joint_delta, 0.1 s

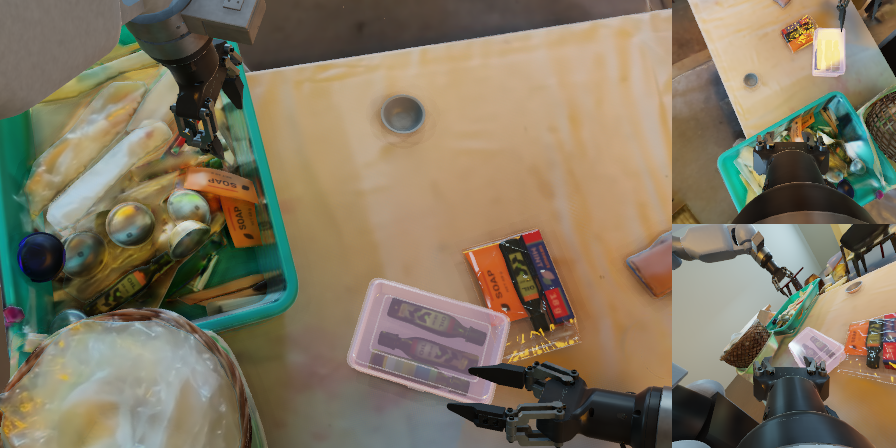R joints -154 -21 54 112 96 30 -29, 274 -109 92, 33 88 -34, 58 -48 -66, 73. L joints 130 74 -66 -65 -53 2 57, 579 118 139, -4 -14 -99, -93 36 -1, 65. Camera 116 42 975, 37 -4 -93, -10 -100 0

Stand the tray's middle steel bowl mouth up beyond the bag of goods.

R603596466543463411486501 L473489538463593407513499
